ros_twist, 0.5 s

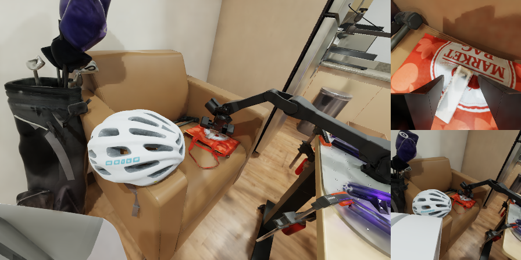R 588 -80 -171, 33 -39 -86, -86 -51 -9, 54. Camera 249 591 343, 47 -66 -58, -74 -65 14

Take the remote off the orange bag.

twist: {linear: {x: 0.000, y: -0.003, z: -0.018}, angular: {x: -0.01, y: 0.02, z: 0.02}}
gripper: {position: 0.054}
